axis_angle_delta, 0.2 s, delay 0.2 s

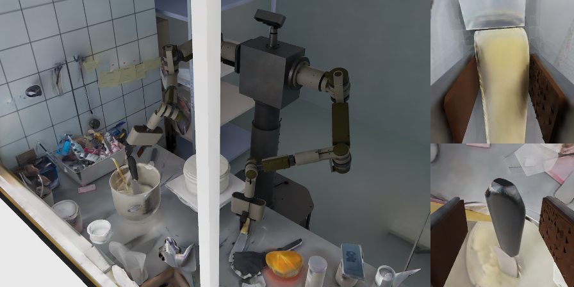R 713 -246 271, 29 -43 -86, -90 17 -40, 50. L 541 296 27, 9 2 -100, 27 -96 0, 33. Camera 1584 1051 1366, -61 -55 -56, -67 74 0

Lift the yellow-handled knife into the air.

right position: 0.0 0.2 0.4; rotation: 0.76 0.62 -0.22 0.4; gripper: 5.1
left position: 0.0 0.0 1.2; rotation: -0.40 0.11 0.91 0.3; gripper: 0.0
